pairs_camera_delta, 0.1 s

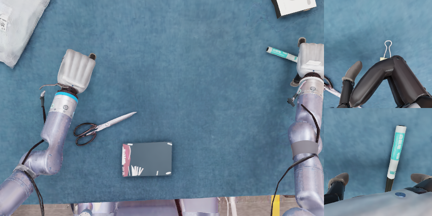R 404 -126 921, -5 5 100, 20 -98 6, 104, tips -13 69 146, -15 167 138, -22 84 85, -39 81 76, -54 84 60. L -233 -99 907, -4 4 100, 36 -93 5, 64, tips 7 89 134, 20 147 143, 26 84 89, 39 86 72, 55 87 60. Camera 946, 5 -2 -100

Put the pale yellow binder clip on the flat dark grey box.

L: position x=+4 y=-14 z=-1 rotation rx=+0.3 ry=-0.5 rz=+2.5 grip=-2
